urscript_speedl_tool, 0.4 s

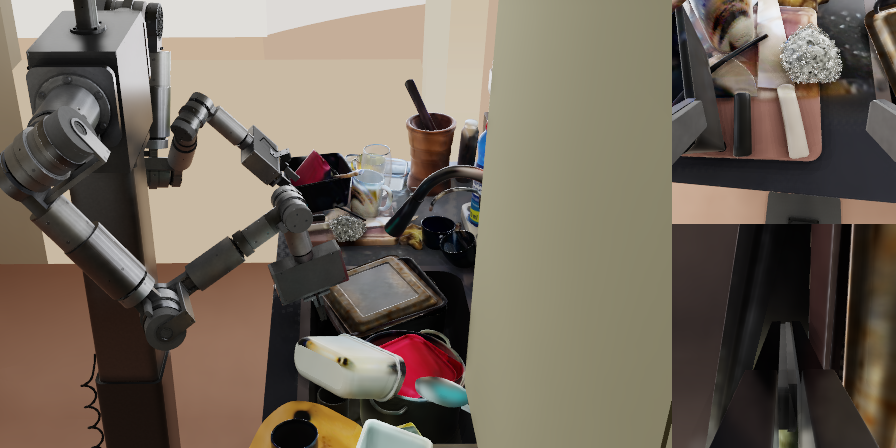R -30 1130 1604, 23 97 7, 93 -24 28, 0. L -99 980 1926, 69 72 6, 9 0 -100, 80. Camera 1131, 0 49 87, 100 0 0

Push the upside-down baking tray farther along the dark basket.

speedl(in_tool([0.000, 0.013, 0.006, 0.00, 0.00, 0.00]), a=5) # right
rq_move(255) # right
speedl(in_tool([0.000, 0.000, 0.000, 0.00, 0.00, 0.00]), a=5) # left
rq_move(0) # left
